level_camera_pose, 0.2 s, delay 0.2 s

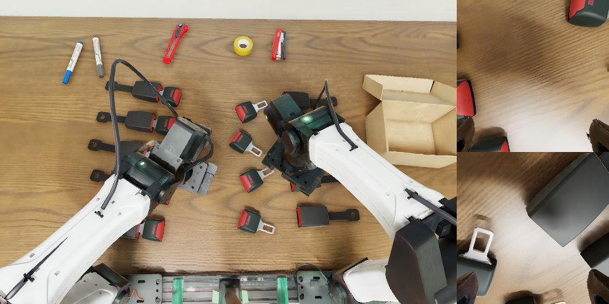R 164 707 189, 6 100 -4, 79 -7 -61, 76. L -62 681 205, 17 91 38, 91 -1 -40, 84. Camera 788, 3 94 33, 100 -3 0
R541677297506600496579493439076 L484670301517591538591499460084

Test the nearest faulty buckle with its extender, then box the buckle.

R553676282488599495525498403076 L499675287548585523543500410084
